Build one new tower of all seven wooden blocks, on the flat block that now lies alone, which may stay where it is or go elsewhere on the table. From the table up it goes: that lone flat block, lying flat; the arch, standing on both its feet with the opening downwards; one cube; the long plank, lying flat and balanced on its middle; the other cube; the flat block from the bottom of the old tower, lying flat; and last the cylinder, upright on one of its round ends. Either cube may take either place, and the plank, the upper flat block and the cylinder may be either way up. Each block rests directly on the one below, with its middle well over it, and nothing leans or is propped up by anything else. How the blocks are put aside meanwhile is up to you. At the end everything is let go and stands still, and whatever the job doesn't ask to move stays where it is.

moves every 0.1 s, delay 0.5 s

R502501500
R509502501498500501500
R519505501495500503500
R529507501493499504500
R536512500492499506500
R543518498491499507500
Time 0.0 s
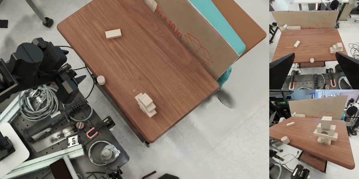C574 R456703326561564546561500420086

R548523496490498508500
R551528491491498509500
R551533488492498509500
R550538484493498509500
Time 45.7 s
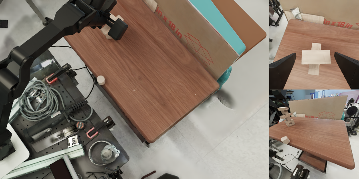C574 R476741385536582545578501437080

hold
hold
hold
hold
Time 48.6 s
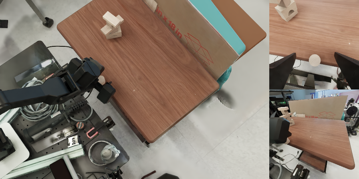C574 R468765337539578549577501437080

R499510499500500499469
R499513500500500500483
R500514500
R500514500
R500514500
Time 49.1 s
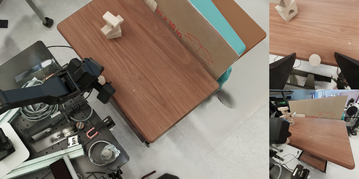C574 R467765337539578549577500437074

R500510500500500500470
R499506499500500500470
R500503499500500500483
R500502499500500501495
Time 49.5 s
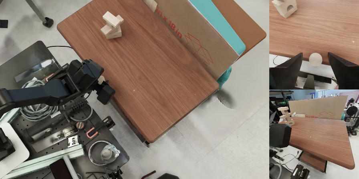C574 R467770338540578549578500437050

R499493500500500500495
R499485499500500500495
R502472512500500500505
R506463525
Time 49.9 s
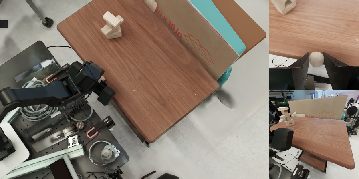C574 R467773338540577549578500437024

R507461536
R508464538
R508466539
R508468539
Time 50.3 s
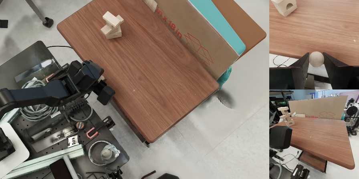C574 R467769338540578549578500437024

R509468539501500501500
R509468540
R509469540
R508468541
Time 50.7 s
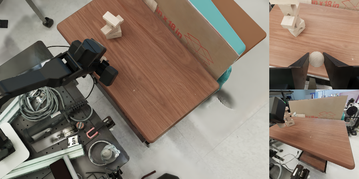C574 R470754352540577549578500438024

R508468541
R509469541
R505482524
R501496507
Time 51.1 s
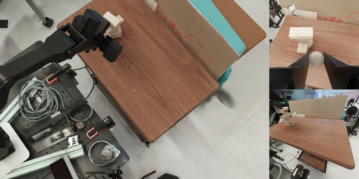C574 R474741369539577550578501438024

R502502499
hold
hold
hold
